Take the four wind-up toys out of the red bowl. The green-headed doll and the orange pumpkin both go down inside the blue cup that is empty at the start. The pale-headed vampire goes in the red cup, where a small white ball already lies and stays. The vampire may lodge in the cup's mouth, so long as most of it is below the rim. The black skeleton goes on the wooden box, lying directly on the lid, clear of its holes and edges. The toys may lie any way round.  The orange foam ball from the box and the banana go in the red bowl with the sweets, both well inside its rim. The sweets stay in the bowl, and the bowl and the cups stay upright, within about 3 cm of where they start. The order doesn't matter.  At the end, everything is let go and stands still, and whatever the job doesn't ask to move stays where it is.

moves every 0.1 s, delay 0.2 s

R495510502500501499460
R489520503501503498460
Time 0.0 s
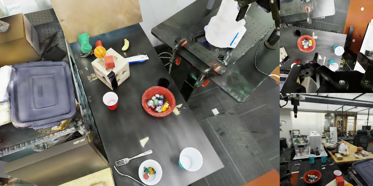C562 R571587334511599495552490415088e625521443

R483533505501504498460
R477541506501506497465
R475544507502506497474
R474545507502506496484
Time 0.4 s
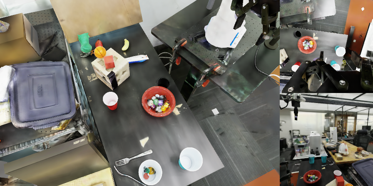C562 R570593336512599496550490414061e624521442

R475544507501505496493
R474544506501505496500
R481532504501504497500
R481532504501504497500
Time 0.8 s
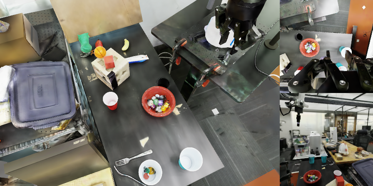C562 R563606338515599497544491411040e621519438

R481534504500504498500
R478539505500505497500
R482531505500503498500
R481533505501503497500
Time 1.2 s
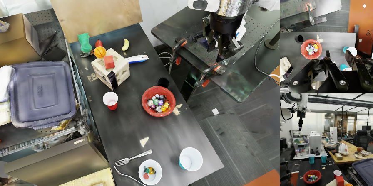C562 R559616339517598498539491409040e617517434

R480535504501504497500
R478541505501505496500
R482532504500504497500
R481535505500504497500
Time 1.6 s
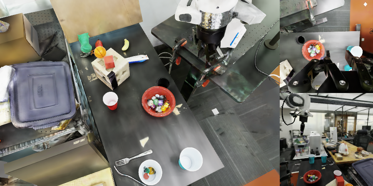C562 R554626341520598499535492407040e612516429

R480536504500504497500
R479541505501505496500
R483532504500503497500
R482535504500504496500
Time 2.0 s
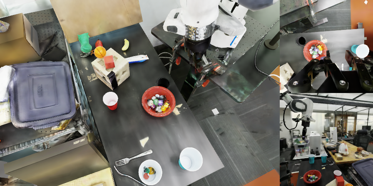C562 R549637343522598499531492405040e606516423

R481537504500504496500
R479541504501505496500
R482532503500504497500
R481535502500504497500
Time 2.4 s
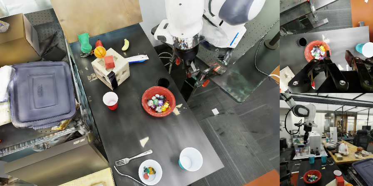C562 R545647345525597500526493404040e598516417

R480536501500504496500
R477540501500505496500
R480532500500504496500
R479535500500504496500
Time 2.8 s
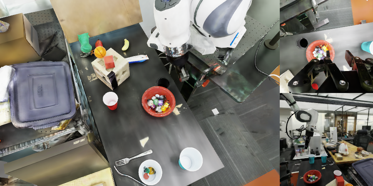C562 R541658347527596500522494403040e590517411

R478538500501504496500
R476542501501505496500
R480534500500504497500
R480537500500504497500
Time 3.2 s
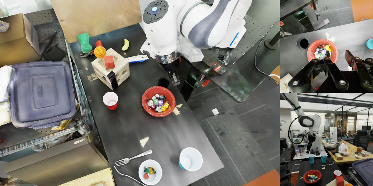C562 R537668349530595500517495402040e581521405

R479539501500505497500
R477543501500505496500
R480534501500504497500
R479537501500504497500
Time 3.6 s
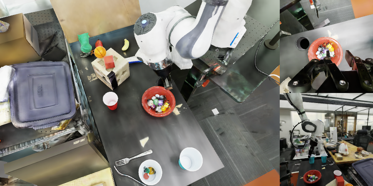C562 R533678351533595500512496401040e571525399

R478540501500505497500
R477544501500505497500
R481535500500504497500
R481538501500504497500
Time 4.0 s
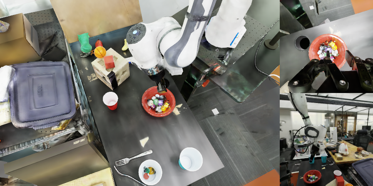C562 R529688352535594500508497400040e563532395

R480541501500505497500
R478545501500505497500
R482537501500504497500
R483537501500504497500
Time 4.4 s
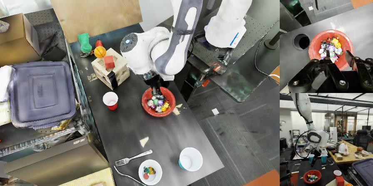C562 R525699354538593500503498400040e554539391

R485534500500504498500
R485531499499504498500
R486528499499503498500
R487525499499503499500
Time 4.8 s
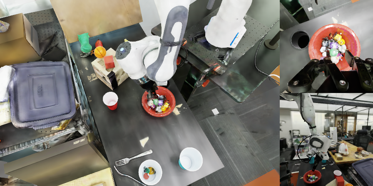C562 R522709355541591500499500400040e548548388

R489519499
R491516499
R493513499499501499500
R493512499
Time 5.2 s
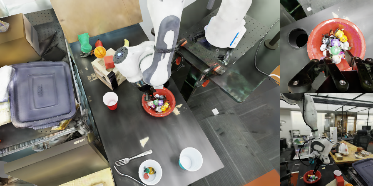C562 R521715355542591499497500400040e544553387

R494512499499502499500
R494512499
R494512500
R494509499
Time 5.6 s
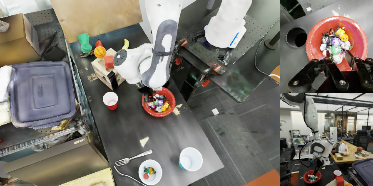C562 R520718355542591499496501400040e542556386

R494506499
R494504499
R494502499
R494502499
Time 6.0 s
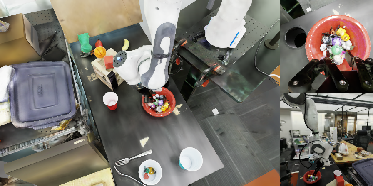C562 R520720356543590499495501400040e541558386

R494502499
R495502499
R497502500
R499501500
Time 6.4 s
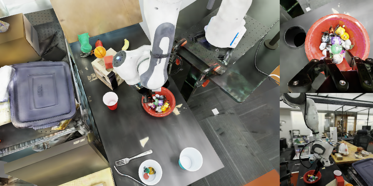C562 R519720355543590498495500400040e541558386

hold
hold
hold
hold
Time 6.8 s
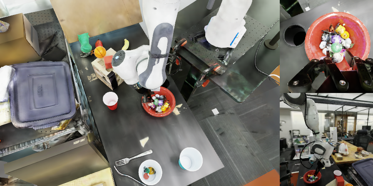C562 R519721356543590497495500400040e541559386

R504510496500499500500
R508520493500497500500
R511526492500497500500
R512529493501497500500
R511526495
R509523497
R508519498
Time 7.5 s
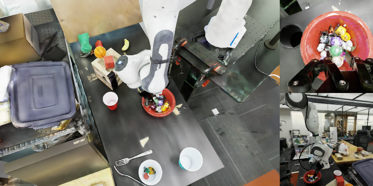C562 R522727354543590498497500400040e539563385

R507517499
R505510499
R502505499
R500503500
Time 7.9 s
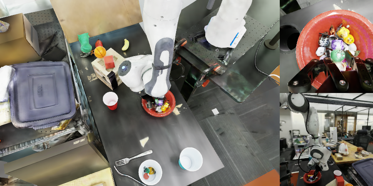C562 R525732354543590499498500400040e538567383

R499502500
R499502500
R499502500
R499502500500500501460
R499502500500500501460
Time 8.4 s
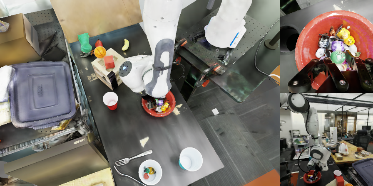C562 R525733354543590499498500400040e538568383

R499501500500500500463
R500501500500500500471
R500501500500500500471
R500501500500500500471
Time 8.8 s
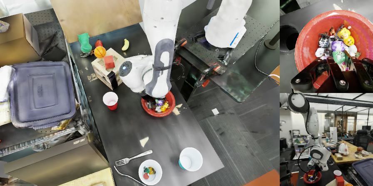C562 R525733354543590499498500400029e538567383

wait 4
R500487500
R500473500
R500451500
R501429501
R505434503
R508447506
R511465509
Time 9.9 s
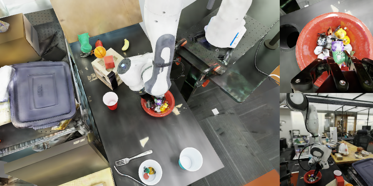C562 R522726352542591498498498400029e540563384

R512479510503501498490
R512486510503501498490
R510487509503501498490
R507487506502501498490
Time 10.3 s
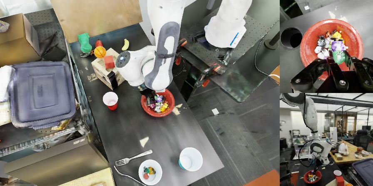C562 R523719352541591497499498400029e543556386

R504488503
R501491501
R500495501
R500500501
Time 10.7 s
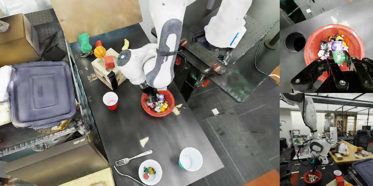C562 R525716354543590498498499400029e544554386

R500503500
R500504500
R499504499
R499504499
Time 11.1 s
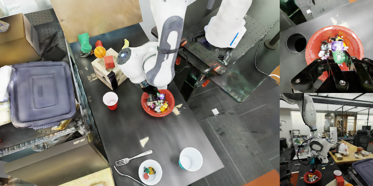C562 R525714354543590498497500400029e545552387

R499504499
R499504499
R499504499
R498504499
R498503499
R497502498
R497502498
R498501498
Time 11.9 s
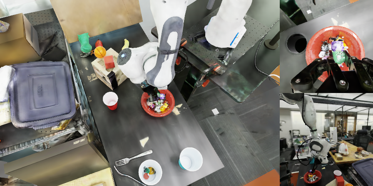C562 R525715354543590499498500400029e545553386

hold
hold
hold
hold
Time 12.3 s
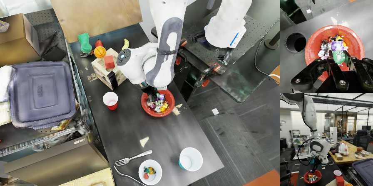C562 R525715354543590499498500400029e545553386

R503491493500499503490
R505482486499497506490
R511475475498496509490
R517469466498495511490
R522466463498494512490
R519471476499496509490
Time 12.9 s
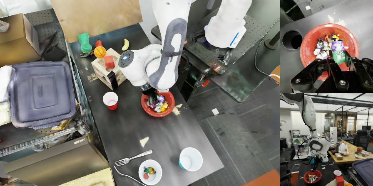C562 R525714349538592499500498400029e547552384

R519474477499496510490
R517476477498496510490
R517476472498495511490
R516479479498496509490
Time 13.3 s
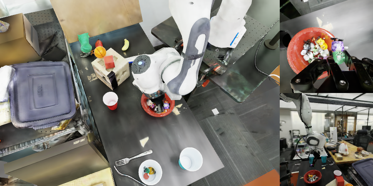C562 R529708337529596499506497400029e555546380

R517480476498496509490
R517480474498496510490
R517480470498495512490
R513482478499496510490
